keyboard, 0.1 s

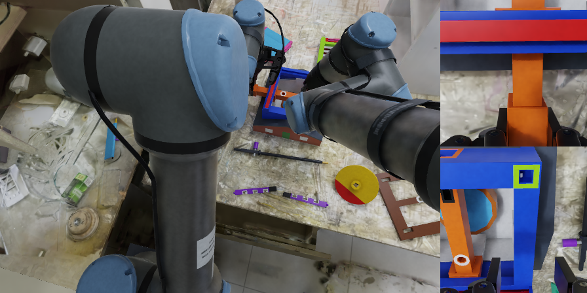R 130 723 434, -33 94 8, -30 -2 -95, 44. L 0 803 554, -1 100 0, -32 0 -95, 29. Camera 885, -12 91 40, 99 13 0

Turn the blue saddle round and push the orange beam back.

R> x1 L> x29
